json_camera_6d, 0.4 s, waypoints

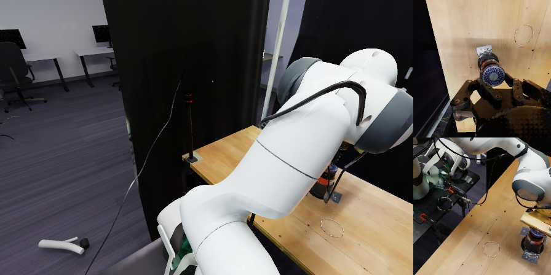R 520 124 895, -2 84 54, -79 32 -52, 66. Camera 722, 0 -85 -53
{"arm": {"position": [0.520, 0.124, 0.895], "rotation": [0.615, 0.439, -0.655, -0.788, 0.322, -0.525], "gripper": 0.066}}

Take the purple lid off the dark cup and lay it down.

{"arm": {"position": [0.598, 0.185, 0.794], "rotation": [0.624, 0.416, -0.662, -0.782, 0.331, -0.529], "gripper": 0.026}}
